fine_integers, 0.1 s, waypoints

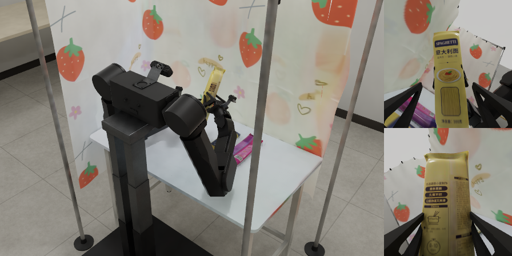R 420 3 278, 37 81 45, 83 -8 -54, 74. L 397 64 236, 32 -78 53, -87 -2 49, 99. Camera -909 -1002 1225, 63 53 -56, 64 -76 0
41989,332,27783,-11492,-2866,-11942,7418,39675,6355,23561,10380,-2969,12117,9866

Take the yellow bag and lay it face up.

42720,-136,29245,-10322,-2813,-12049,3356,39495,4382,24254,10063,-2808,12091,10000
